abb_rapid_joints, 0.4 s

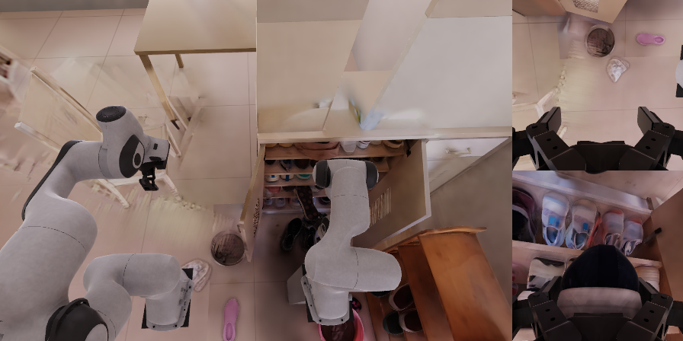R joints -8 84 -8 -117 152 109 -46, 375 -364 -331, 71 24 -66, -31 95 2, 77. L joints -1 -41 0 -154 1 113 45, 326 303 295, -2 0 -100, -100 2 2, 85. Camera -99 -42 1089, 48 -1 -87, -3 -100 -1
T_ROB_R: MoveAbsJ [-8.4,83.9,-8.4,-117.0,152.0,108.9,-46.5], vmax, fine, tool0;
T_ROB_R: g_MoveTo 76.8;
T_ROB_L: MoveAbsJ [-1.1,-40.6,0.3,-154.0,0.6,112.6,45.5], vmax, fine, tool0;
T_ROB_L: g_MoveTo 85.0;

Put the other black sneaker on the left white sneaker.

T_ROB_R: MoveAbsJ [-11.8,82.5,-0.9,-108.3,158.9,121.0,-47.9], vmax, fine, tool0;
T_ROB_R: g_MoveTo 42.7;
